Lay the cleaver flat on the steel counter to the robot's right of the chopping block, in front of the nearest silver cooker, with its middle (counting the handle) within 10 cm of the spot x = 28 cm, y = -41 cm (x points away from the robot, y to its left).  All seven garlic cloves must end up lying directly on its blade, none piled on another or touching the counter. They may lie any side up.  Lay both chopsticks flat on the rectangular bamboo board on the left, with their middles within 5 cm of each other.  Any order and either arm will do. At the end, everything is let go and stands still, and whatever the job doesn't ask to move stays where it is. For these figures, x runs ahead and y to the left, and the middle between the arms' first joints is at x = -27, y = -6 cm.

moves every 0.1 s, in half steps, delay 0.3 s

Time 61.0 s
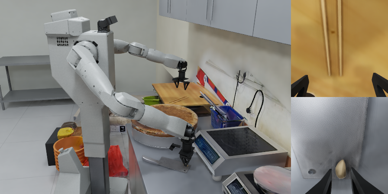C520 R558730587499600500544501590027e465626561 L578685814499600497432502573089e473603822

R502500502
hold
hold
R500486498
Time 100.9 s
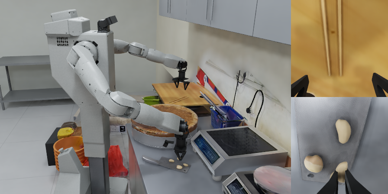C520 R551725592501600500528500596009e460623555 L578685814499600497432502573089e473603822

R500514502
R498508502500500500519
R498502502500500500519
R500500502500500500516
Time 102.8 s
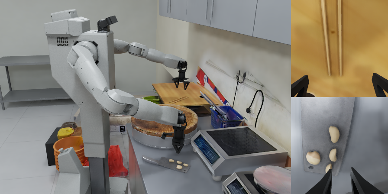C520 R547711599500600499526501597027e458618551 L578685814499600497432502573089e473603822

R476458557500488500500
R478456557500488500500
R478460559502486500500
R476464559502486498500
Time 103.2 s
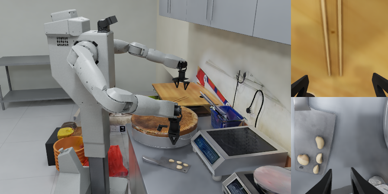C520 R541702613500600500517500599027e458616550 L578685814499600497432502573089e473603822

R472468559500486500500
R470472563500486500500
R471476567500486500500
R471478569500486500500
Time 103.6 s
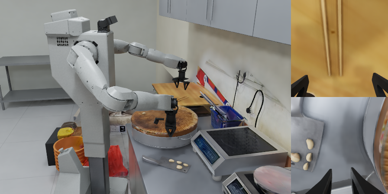C520 R536696622500600500509500600027e460615550 L578685814499600497432502573089e473603822

R469484570502486500500
R469486572502486500500
R469492570500486500500
R469494572500486500500
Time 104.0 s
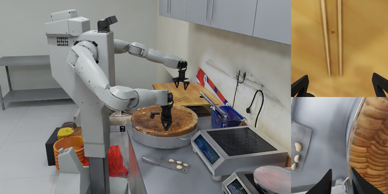C520 R530692635500600500500500600027e463616553 L578685814499600497432502573089e473603822

R469496574500486500500
R467496572500486500500
R467498572500486500500
R467498570502486500500e518528536
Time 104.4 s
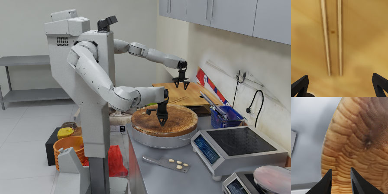C520 R524691648500600500491500600027e467618558 L578685814499600497432502573089e473603822

R469498570502486500500e518530538
R463502570500486500500
R465500570500486500500
R467498574500484500500
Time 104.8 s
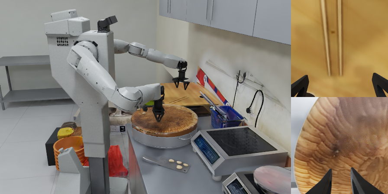C520 R518690663500600500481500598027e472622565 L578685814499600497432502573089e473603822

R469498572500484500500
R467498572500486500500
R467496572500486500500
R465498572500486500500
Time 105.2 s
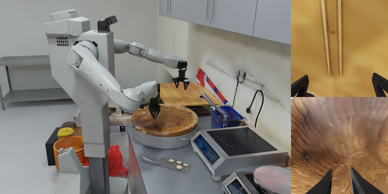C520 R511691676500600500471500596027e477625574 L578685814499600497432502573089e473603822

R465498572502486500500
R465498572502488500500
R467500570500490500500
R469500568500492500500
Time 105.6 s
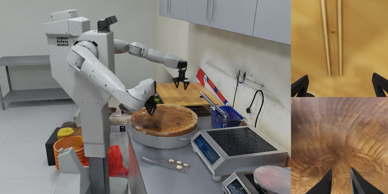C520 R505690690500600501463499593027e482628584 L578685814499600497432502573089e473603822

R480500544
R484502536
R483504534
R485506534
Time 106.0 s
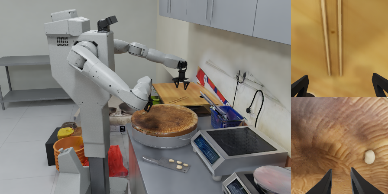C520 R499689701500600501458499591027e485631592 L578685814499600497432502573089e473603822

R488504523
R488504523
R492508517
R493510515e508498517
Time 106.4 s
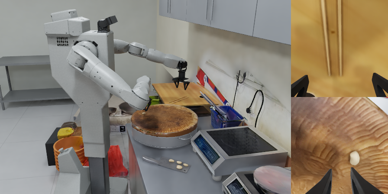C520 R497690707500600501458499591027e486633597 L578685814499600497432502573089e473603822

R495510513e507498513
R497506510
R503504510
R502510504
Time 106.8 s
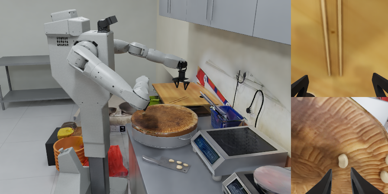C520 R494693709499600500458500591027e486634601 L578685814499600497432502573089e473603822

R504512500
R502506500
hold
hold
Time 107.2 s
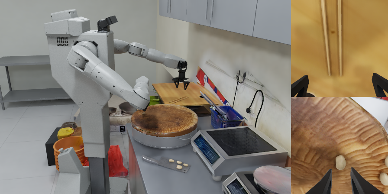C520 R495693710500600501458500591027e487634602 L578685814499600497432502573089e473603822

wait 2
R504508500
R504514500
R504524500
R500528502
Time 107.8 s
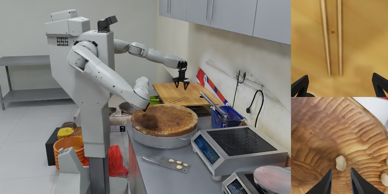C520 R495694710500600501459499591027e486634602 L578685814499600497432502573089e473603822

R498526502
R498522502e482526504
R500514500e480526504
R496512500
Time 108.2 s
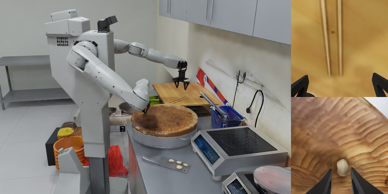C520 R496699710500600500459500591027e485636602 L578685814499600497432502573089e473603822

R496508498498500500473
R498506498498500498473
R496506500500500500486
R494506503502500502490
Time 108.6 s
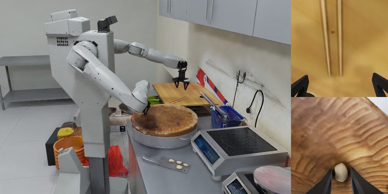C520 R497700710501600500459501591014e483639603 L578685814499600497432502573089e473603822

R494506503502500502490
R494506503500500502490
R494486503
R494470503
R496456500
R502448502
R508464501
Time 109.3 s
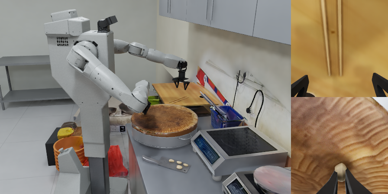C520 R495699710500600499459500591010e484638603 L578685814499600497432502573089e473603822

R508484499
R504494498
hold
hold
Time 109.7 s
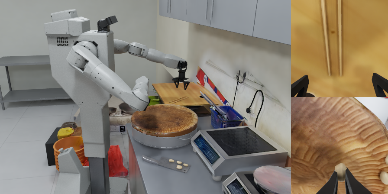C520 R496693711501600500459500591010e485636603 L578685814499600497432502573089e473603822

hold
hold
hold
hold
R505500485
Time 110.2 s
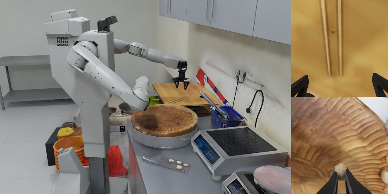C520 R496693710501600500459501591010e485636601 L578685814499600497432502573089e473603822

R511500471
R517500452
R525502431
R532500422500506498490
R532498424500508498490
R529498429502510500490
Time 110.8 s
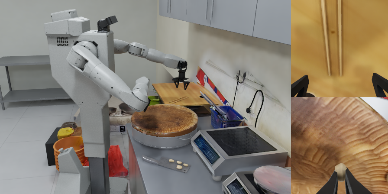C520 R497693703500600500458500591010e484635596 L578685814499600497432502573089e473603822

R529500429502512500490
R531500426500514498490
R530500424498514498490
R529498427500512500490
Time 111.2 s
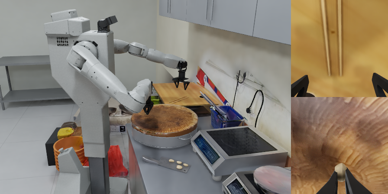C520 R503693688500600500466499594010e479631582 L578685814499600497432502573089e473603822

R529498429502512500490
R529500427500514498490
R527500427500514498490
R525498429500514500490
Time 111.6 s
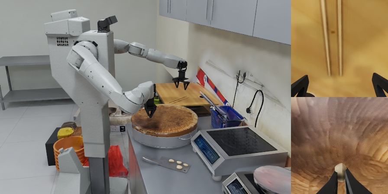C520 R509693674500600500474500597010e474628572 L578685814499600497432502573089e473603822

R529498427500514500490
R528500425500514500490
R529500427500514500490
R528500425500514500490
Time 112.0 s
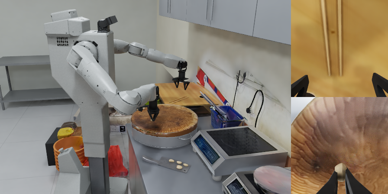C520 R513693662500600500482500598010e469625564 L578685814499600497432502573089e473603822

R529500427500514500490
R529502427500514500490
R527504427500514500490
R527508427500514500490
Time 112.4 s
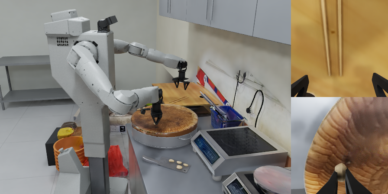C520 R518693649500600500492500600010e463622557 L578685814499600497432502573089e473603822

R527512427500514500490
R527516427500514500490
R525518429500514498490
R525522429498514498490
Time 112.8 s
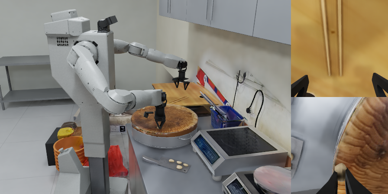C520 R523695635500600501501499600010e458619551 L578685814499600497432502573089e473603822

R521528429498514500490
R523530431500514500490
R523530433500514500490
R523530431498514500490
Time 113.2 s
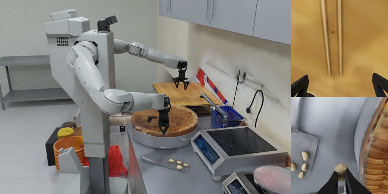C520 R528699622500600501511499599010e454617547 L578685814499600497432502573089e473603822

R523532433498512500490
R523532433500512500490
R523532431500510500490
R521532431500508500490
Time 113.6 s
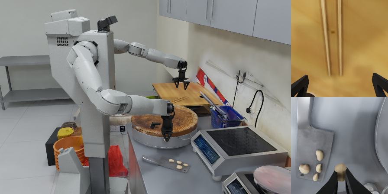C520 R533705610500600501520499598010e451617546 L578685814499600497432502573089e473603822

R521534433
R520542440
R519546446
R509530467
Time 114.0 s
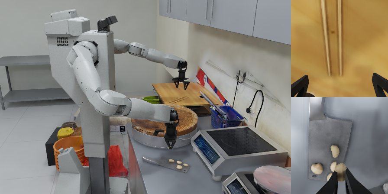C520 R538712596501600502526498597010e450618545 L578685814499600497432502573089e473603822

R506532481
R505536493e515502509
R505540489e517502510
R505522487
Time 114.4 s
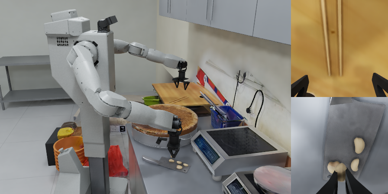C520 R541718588501600501527499596010e450619546 L578685814499600497432502573089e473603822

R512510495
R508514499
R504520502
R502518502
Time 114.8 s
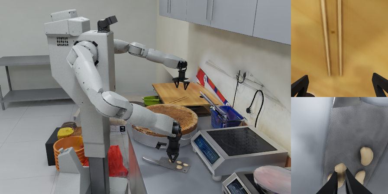C520 R540724586499600501526499596010e451620547 L578685814499600497432502573089e473603822

R500516502
R498516500
R500518500
R500514502
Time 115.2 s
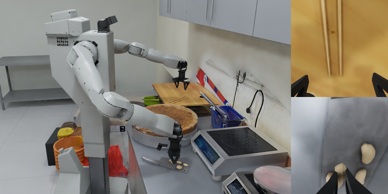C520 R541726586500600501526499597010e452621548 L578685814499600497432502573089e473603822

R498508502498500500518
R498502502500500500518
R500500500500500500515
hold
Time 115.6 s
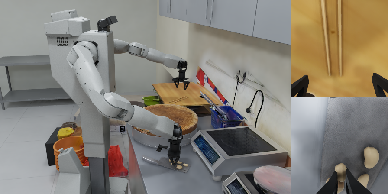C520 R541728586500600501526499596012e453622549 L578685814499600497432502573089e473603822

hold
hold
R500484500
R500470500
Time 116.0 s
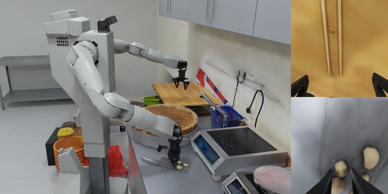C520 R541728586500600501527499596026e453622549 L578685814499600497432502573089e473603822

R497448510
R497430514
R497426524
R492434537
R483448550
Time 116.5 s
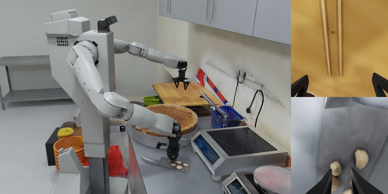C520 R539720590499600500526500597026e451619547 L578685814499600497432502573089e473603822

R480456556502496500500
R478462561500494500500
R478464563500494498500
R481464564502492498500
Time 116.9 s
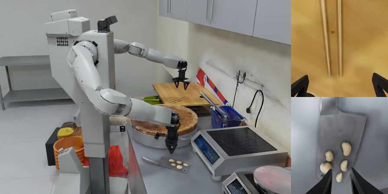C520 R536710597500600500526500597026e450616545 L578685814499600497432502573089e473603822

R479464565502492500500
R479464565500492500500
R479464567500490500500
R479466569502490500500
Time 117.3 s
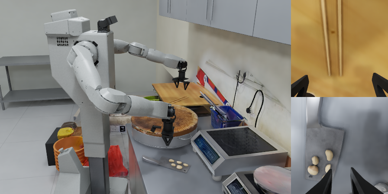C520 R531704609500600500521500598026e451615545 L578685814499600497432502573089e473603822

R479468569502492500500
R477472567500492500500
R477474571500490498500
R475478573502490500500
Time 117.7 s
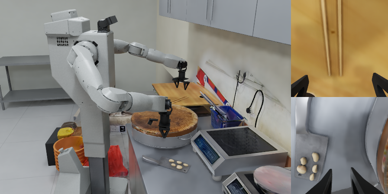C520 R527697621500600500516500599026e454615546 L578685814499600497432502573089e473603822

R473482573502490500500
R475486571500490500500
R473488573500490500500
R474492575500490500500e524528534
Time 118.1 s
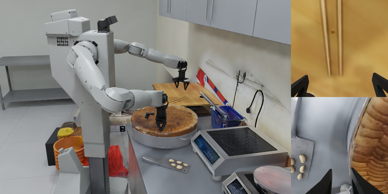C520 R522693636500600500509500600026e459617550 L578685814499600497432502573089e473603822

R472494575502490500500e524530536
R470500578502490502500
R467504574500490502500
R472500575500490500500
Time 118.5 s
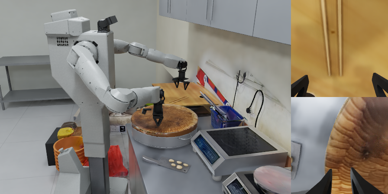C520 R518691648501600501504499600026e463620555 L578685814499600497432502573089e473603822

R472496575500490500500
R471498573500490500500
R472498575502490500500
R472498575500490500500
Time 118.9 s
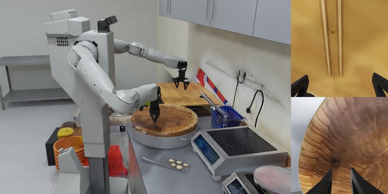C520 R512691662500600500498500600026e469624563 L578685814499600497432502573089e473603822

R470498576500490500500
R472498575502490500500
R471500573500490498500
R471500571500490498500
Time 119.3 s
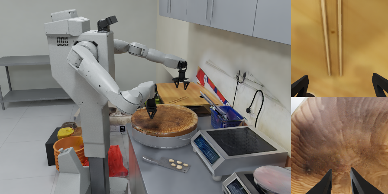C520 R507691676500600500491500600026e474628572 L578685814499600497432502573089e473603822

R472500575500490500500
R473498573500492500500e532506561
R475498573500492500500e533504563
R473496573500490500500
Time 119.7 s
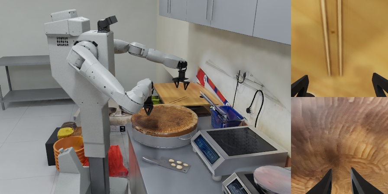C520 R501690689500600501485499599027e479631583 L578685814499600497432502573089e473603822

R478492575502492500500
R473496573500492500500
R473498573500494500500
R471500573
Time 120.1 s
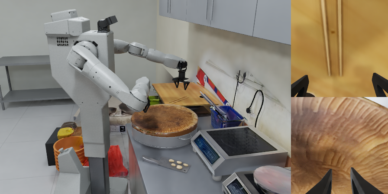C520 R496690703500600501479499598027e484633595 L578685814499600497432502573089e473603822

R471500571500496500500e519502568
R481500546e517494545
R486500540
R492496541
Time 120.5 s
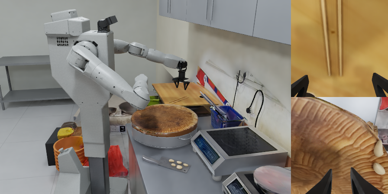C520 R490691718500600500476500597027e487635608 L578685814499600497432502573089e473603822

R492502535
R491502525
R488502523
R490508519e506496519
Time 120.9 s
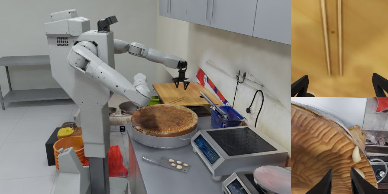C520 R489690724500600500476500597027e489636615 L578685814499600497432502573089e473603822

R496510517e506494517
R496506517
R499500514
R501506510
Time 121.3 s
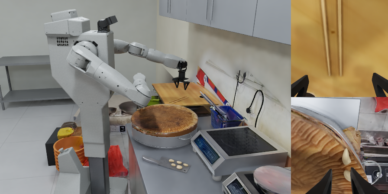C520 R486693727500600500475500597027e489636619 L578685814499600497432502573089e473603822

R500512504
R502512502
R502508500
R500504500
